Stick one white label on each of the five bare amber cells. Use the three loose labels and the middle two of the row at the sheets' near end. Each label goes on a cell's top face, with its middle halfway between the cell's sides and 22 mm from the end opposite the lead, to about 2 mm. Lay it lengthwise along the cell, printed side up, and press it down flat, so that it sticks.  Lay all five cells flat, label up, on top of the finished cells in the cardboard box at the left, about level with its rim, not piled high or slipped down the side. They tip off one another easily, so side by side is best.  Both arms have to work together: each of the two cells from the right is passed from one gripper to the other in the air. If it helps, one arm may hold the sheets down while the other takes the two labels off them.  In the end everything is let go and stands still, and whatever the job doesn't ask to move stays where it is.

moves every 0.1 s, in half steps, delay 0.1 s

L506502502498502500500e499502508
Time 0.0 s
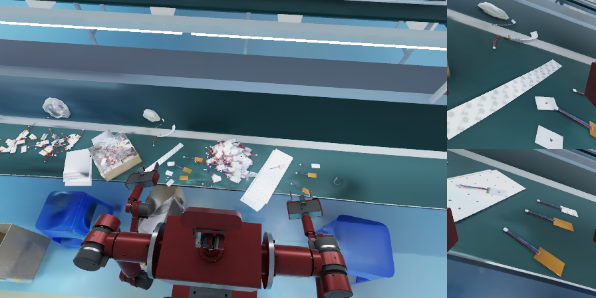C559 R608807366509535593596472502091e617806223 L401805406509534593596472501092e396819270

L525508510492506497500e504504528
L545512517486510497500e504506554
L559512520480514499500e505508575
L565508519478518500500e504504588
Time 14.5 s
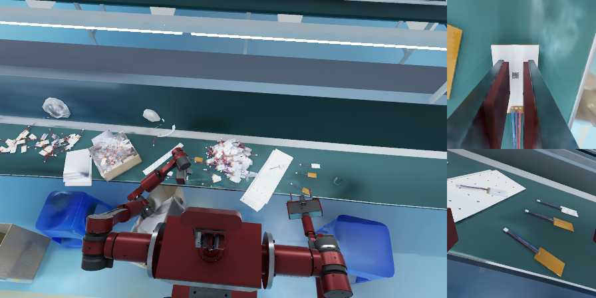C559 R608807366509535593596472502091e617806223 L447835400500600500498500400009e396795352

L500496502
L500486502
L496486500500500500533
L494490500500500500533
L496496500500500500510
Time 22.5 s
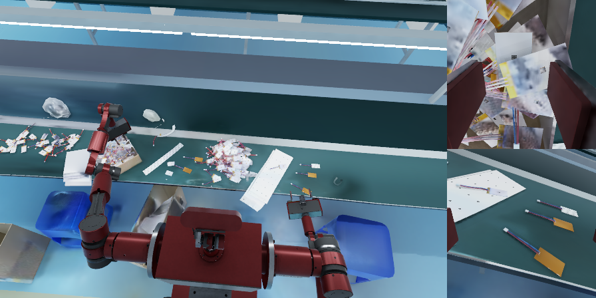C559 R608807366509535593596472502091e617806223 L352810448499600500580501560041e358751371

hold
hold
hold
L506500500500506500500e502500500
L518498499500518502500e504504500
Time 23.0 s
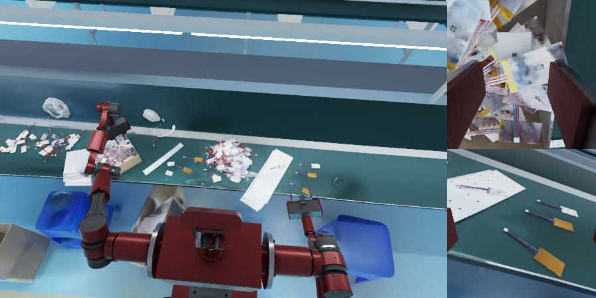C559 R608807366509535593596472502091e617806223 L352808449499600500580500560041e358750372

L532498496500534502500e508512501
L547500493500550504500e510518499
L561502490498560504500e512522497
L567502485498566504500e516526497
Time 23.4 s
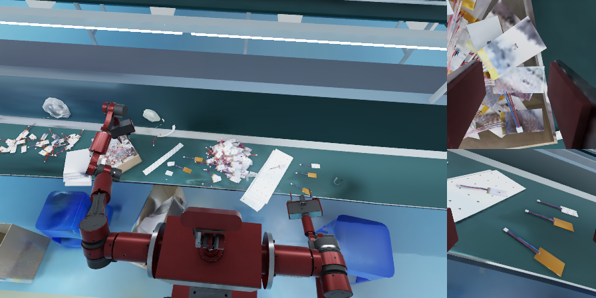C559 R608807366509535593596472502091e617806223 L360807448497600501595503533041e359753371

L574502479498570504500e514530495
L574504473498572504500e514530495
L570504471498570504500e513528493
L564506471496562504500e512524495
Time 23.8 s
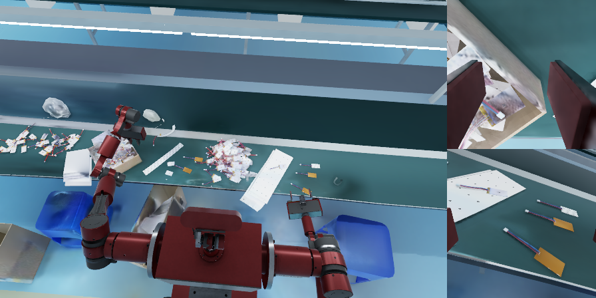C559 R608807366509535593596472502091e617806223 L375807443494600502597506478041e362759370

L554504474496552504500e512520495
L540504479498540502500e508518495
L523504486500524500500e504512496
L508502495500508500500e500504498
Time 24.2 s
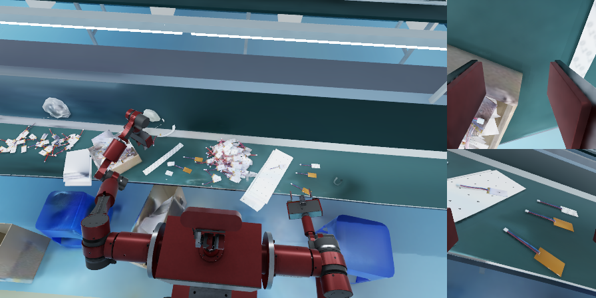C559 R608807366509535593596472502091e617806223 L386808438493600502583507445041e364763370

hold
hold
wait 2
L504504496500504500500e502502500
L517514489498518500500e504512496
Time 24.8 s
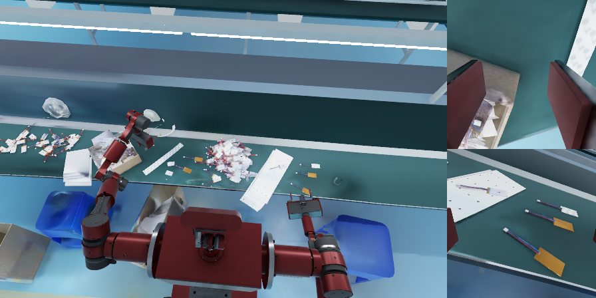C559 R608807366509535593596472502091e617806223 L387808437493600502582507443041e364764369

L533526480498536502500e509522493
L552536470498550502500e513534487
L563546456496562500500e515542481
L572552447494568500500e516546477
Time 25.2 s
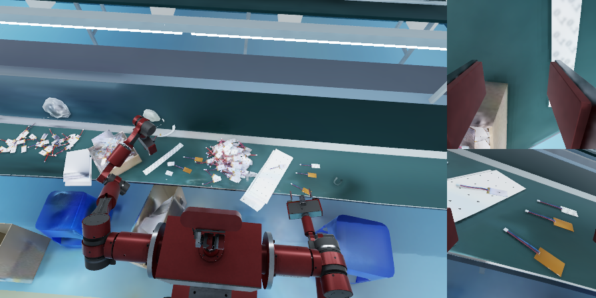C559 R608807366509535593596472502091e617806223 L395814432493600503560507420041e366769367

L575552439494572500500e518548475
L577548435494574496500e518550473
L573546433494570496500e516546471
L567540435496562496500e514542473
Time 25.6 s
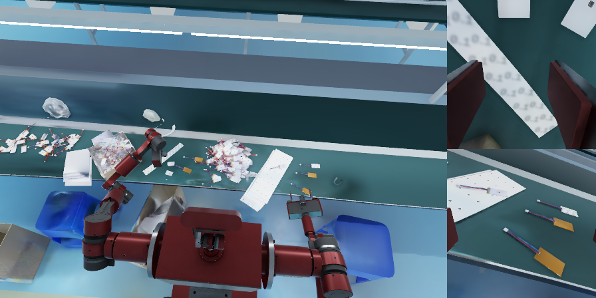C559 R608807366509535593596472502091e617806223 L412825419495600502507502400041e369779362

L556530442496552494500e512536475
L541522455498540494500e507526480
L524514472498522498500e505516488
L509506489498506500500e504506496
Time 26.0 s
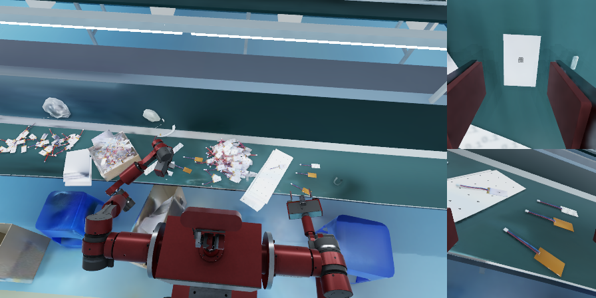C559 R608807366509535593596472502091e617806223 L423831408499600501472501404041e372786357

hold
hold
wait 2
L500502502500502500500
L500504502
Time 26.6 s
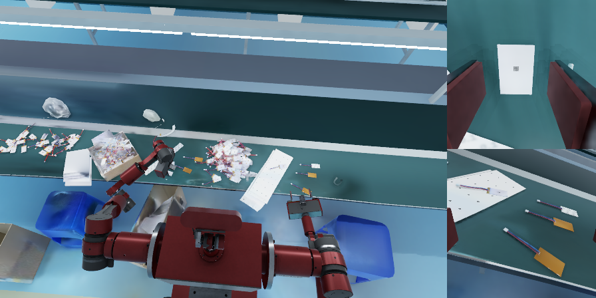C559 R608807366509535593596472502091e617806223 L423831408499600500470500405041e372786357

L500504500
L500504500
L500506500
L500506502
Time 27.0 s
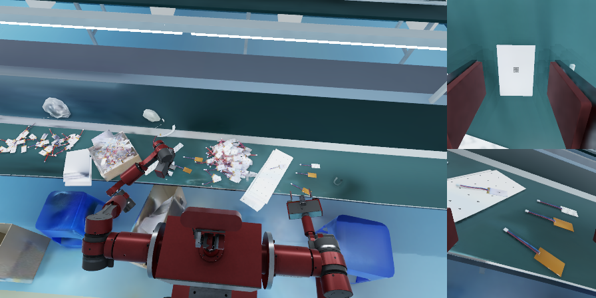C559 R608807366509535593596472502091e617806223 L423832408500600500470500405041e372786357

L500506500
L500506500
L500506500
L500506500
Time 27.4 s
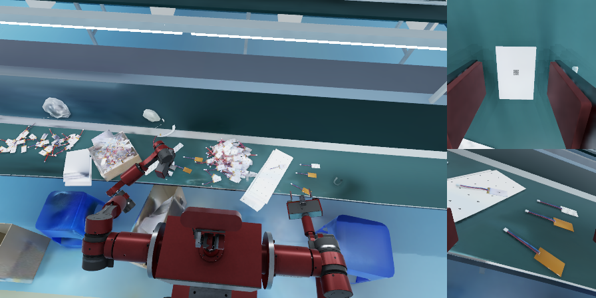C559 R608807366509535593596472502091e617806223 L423833408500600500470500405041e372787356

L500506500
hold
hold
hold
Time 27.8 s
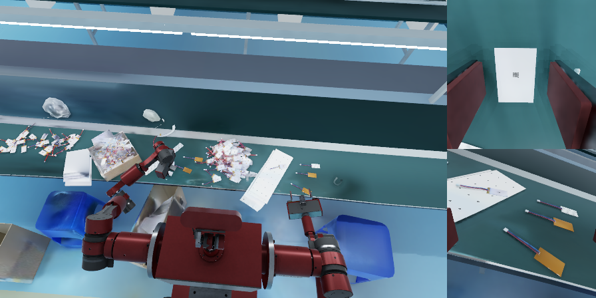C559 R608807366509535593596472502091e617806223 L424834408500600500470500405041e372787356

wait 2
L502508502500502500496
L502514502
L500514500
L500512500
L500506500500500500484
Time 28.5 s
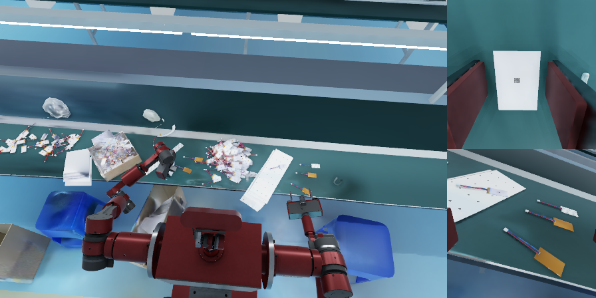C559 R608807366509535593596472502091e617806223 L424836408500600500469500405039e372788356

L500500500500500500484
L502500498500500500495
hold
hold
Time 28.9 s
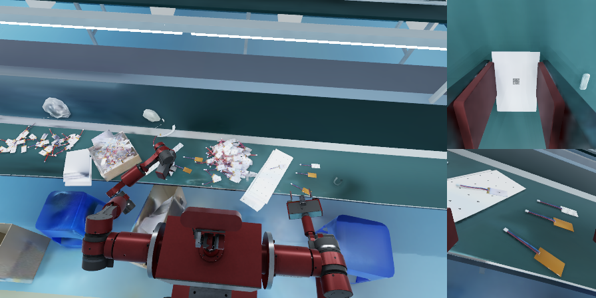C559 R608807366509535593596472502091e617806223 L424836408499600500468500405026e372788356

hold
L500488500500500500506
L500476500
L500472500
L500472500
L500478500
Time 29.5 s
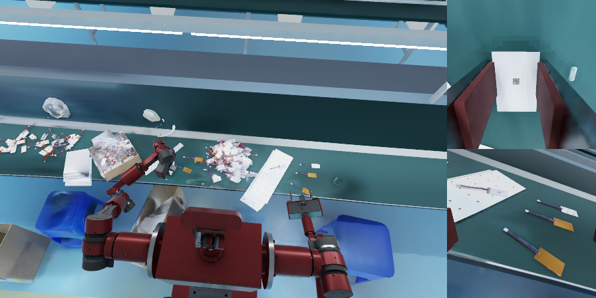C559 R608807366509535593596472502091e617806223 L424832408499600500468500405026e372787357

L500490502
hold
hold
hold
